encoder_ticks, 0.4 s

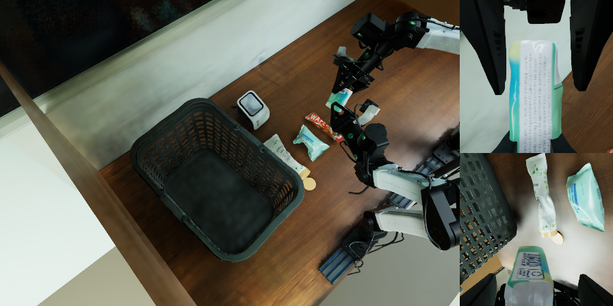R joints 29 115 115 -64 -35 58, 362 71 245, 4 68 -73, -31 -69 -65, 56. L joints -23 69 19 49 1 42, 343 106 224, 92 -39 -3, -31 -68 -66, 17. Camera 121 720 1011, 35 -28 -89, -64 -77 -1
2381,3353,3352,1324,1655,2703,56,1786,2836,2261,2608,2055,2529,17

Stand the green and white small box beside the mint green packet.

2390,3352,3353,1327,1662,2709,55,1786,2836,2261,2608,2055,2529,12
